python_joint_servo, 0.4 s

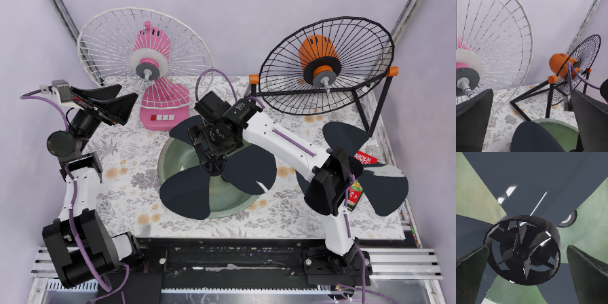R joints 51 117 115 -64 0 23, 279 62 184, 27 33 -90, 49 -86 -16, 87. L joints 22 70 41 65 50 -54, 345 288 388, 77 -52 37, -63 -68 37, 87. Camera -171 11 966, 51 1 -86, 1 -100 -1
right.servo_j([0.892, 2.042, 2.014, -1.113, 0.008, 0.409])
right.gripper.move(0.087)
left.servo_j([0.389, 1.219, 0.708, 1.141, 0.879, -0.940])
left.gripper.move(0.087)

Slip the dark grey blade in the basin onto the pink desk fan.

right.servo_j([0.895, 2.041, 2.022, -1.137, 0.006, 0.401])
